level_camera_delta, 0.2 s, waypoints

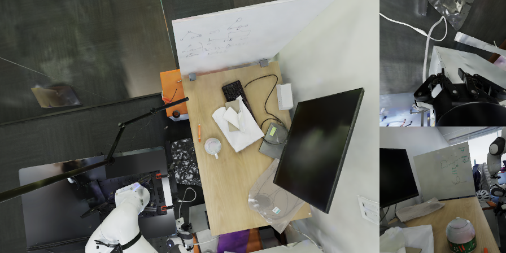R -28 1385 -804, 32 93 -15, 86 -22 46, 48. Camera 1142, -1 100 4, 100 1 0

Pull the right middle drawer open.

R503503492495499504499
